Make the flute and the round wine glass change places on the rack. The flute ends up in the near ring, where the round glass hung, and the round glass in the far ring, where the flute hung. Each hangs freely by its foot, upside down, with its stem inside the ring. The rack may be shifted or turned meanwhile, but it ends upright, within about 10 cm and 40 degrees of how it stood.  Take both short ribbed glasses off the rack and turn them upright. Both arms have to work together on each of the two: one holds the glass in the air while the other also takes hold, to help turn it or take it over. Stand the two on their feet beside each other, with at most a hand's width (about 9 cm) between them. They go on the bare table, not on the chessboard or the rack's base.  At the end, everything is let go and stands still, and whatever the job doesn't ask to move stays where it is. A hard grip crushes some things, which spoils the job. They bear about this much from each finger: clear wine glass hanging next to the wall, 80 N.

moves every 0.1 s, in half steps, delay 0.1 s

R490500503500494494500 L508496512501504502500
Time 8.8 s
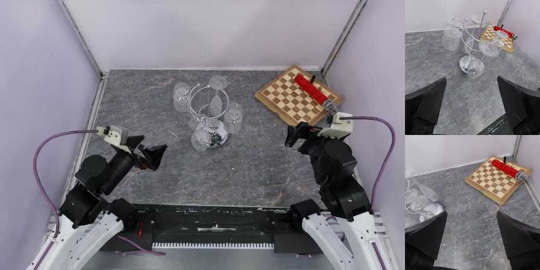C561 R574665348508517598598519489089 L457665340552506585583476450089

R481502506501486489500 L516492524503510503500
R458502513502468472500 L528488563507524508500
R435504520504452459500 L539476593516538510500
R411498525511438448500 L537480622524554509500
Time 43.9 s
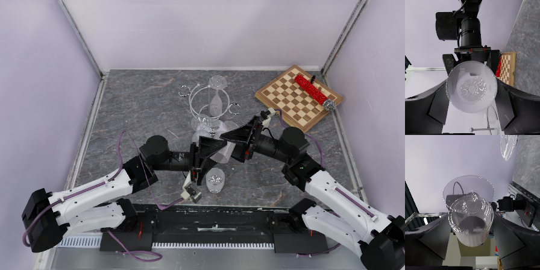C561 R508663337409501542499600494068 L512662327600502494498600496067

L500504500
L500504500
L500504500
L500506500
L500506500
L500506500
L500506500
L500504500
L500504500
L500504500
L500504500
L500504500
R500500500502498499522 L500504500
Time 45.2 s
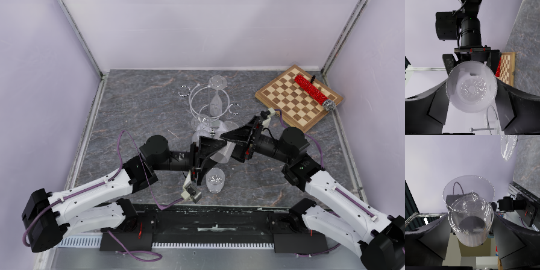C561 R509663337409501542498600494068 L512662327600502494498600496067

R500500500502498499522 L500504500
R500500500502498499519
R500508500 L500492500
R500506500 L499490498
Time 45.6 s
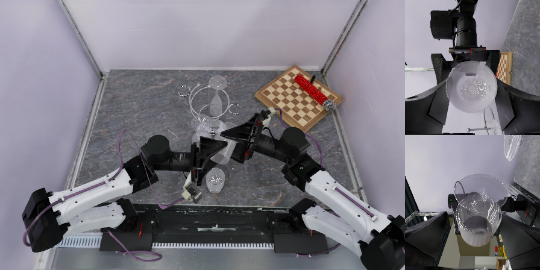C561 R508662337409499542497600496089 L512664327600504494496600494067

R500506500 L499490498
R500506500 L499490498
R499506498 L499490498
R499506498 L500490500
R513506494 L498490501
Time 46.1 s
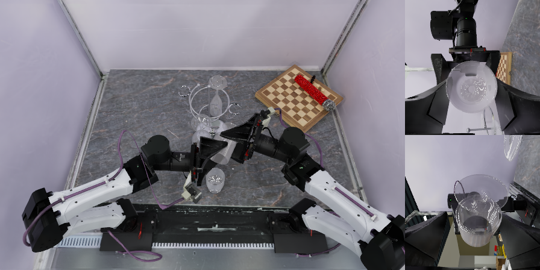C561 R508662337409499541498600497089 L512664327600504494496600494067

R526506488 L498490501
R558506476 L488492502
R584508468499502496500 L478494503
R591504497515504487494 L458504500492496500490
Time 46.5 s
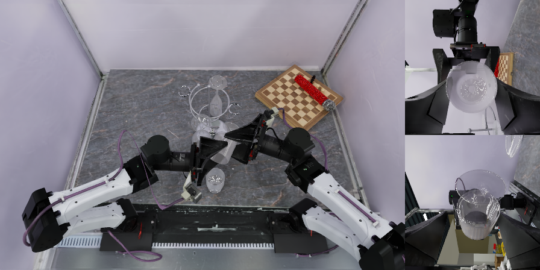C561 R515660335409497541496600500089 L512662327600503494497600495067

R582502527529502479494 L439512500484494503490
R560514572544498466489 L439530492459490508490
R549514598557496462493 L451544484435486514490
R540514611573496459489 L464566484415482517490
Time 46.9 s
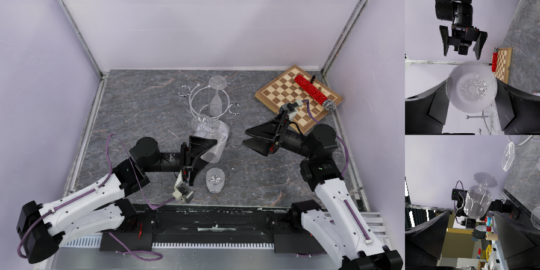C561 R528659343410499544507598518077 L503662327600502499498599484067

R538514618588496460493 L466584492404476521490
R534522625597500460488 L463592497400472520490
R534528632603502460493 L460590498399468518490
R533546641605504460488 L458582498400466516490
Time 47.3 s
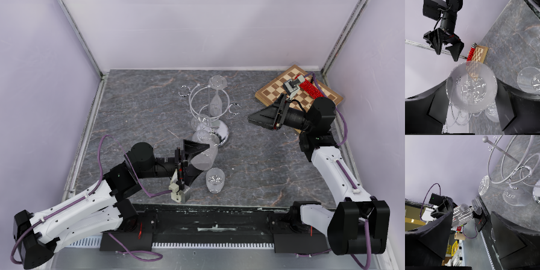C561 R533664363409500540523583552064 L498672326599511509496583444067

R532558645605506460493 L458578498400464514490
R530574648605508460488 L456574501400462510490
R529584648605510460493 L455572503402460507490
R518594641602508463488 L455566510405456504490
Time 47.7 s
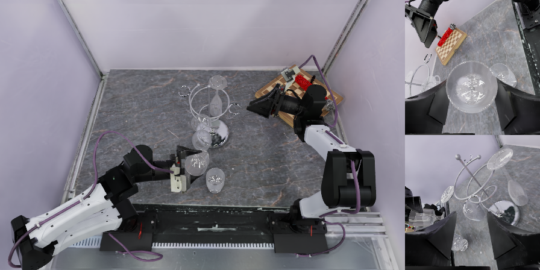C561 R536678384408499539534548581050 L493681326596522518505551414067

R507600634600508465493 L456564513407456503490
R470576607583496483488 L462568512417460502490
R431550582566484499493 L469572509425464502490
R420512552546480507493 L482582503442474501490
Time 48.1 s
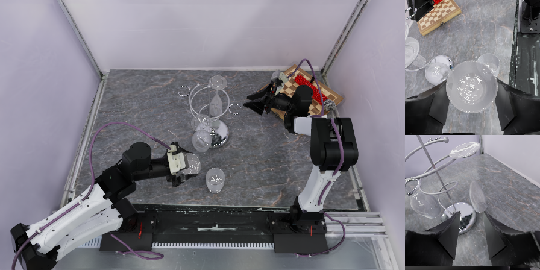C561 R535696402407495536535511593037 L487688329591531528524516404067

R421490528531480512500 L489592499452480500490
R456476513516490510500 L498596499468488499490
R483474513507500508500 L507586502484492496490
R497486509498504507500 L515572508496494493490
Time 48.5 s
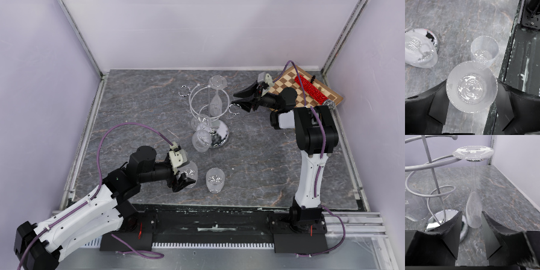C561 R525695404404487523524496597035 L485706328587541528532497405067

R499494511491506505500 L519562509503496491490
R497500511489506505500 L519538509505498488490
R498504513487506504500 L517516507507500488490
R498504513489506504500 L516492510508500485490
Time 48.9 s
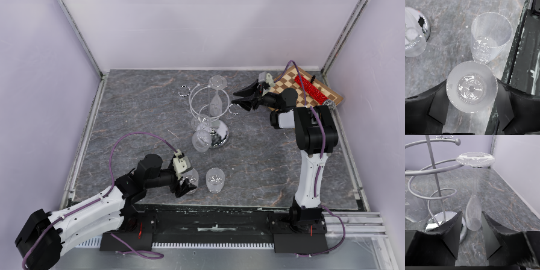C561 R525694404404486523524495597035 L486717329586542529534497406067

R500504513490506503500 L511492507505500488490
R500504513492506502500 L507492504503500491490
R499504509492504502500 L506494500502500493490
R497504505 L506494498
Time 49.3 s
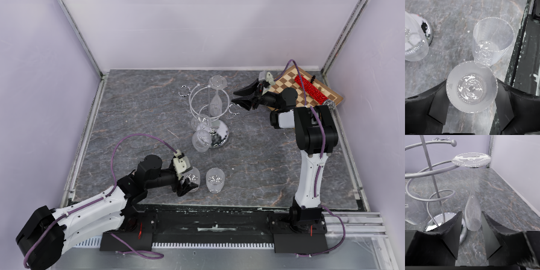C561 R525695405404486526526499597035 L487716330587539530534498406067

L504496499
L503496497
L503498497
L501498498
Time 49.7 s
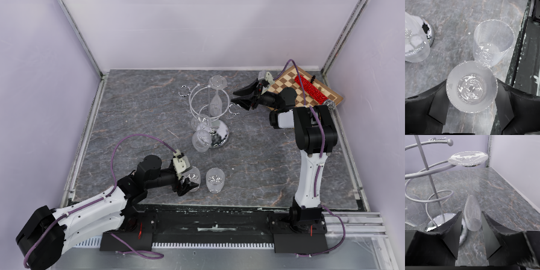C561 R525695406405486526527501596035 L487716330587537531535497406067

hold
hold
hold
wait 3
L501498498500502500523
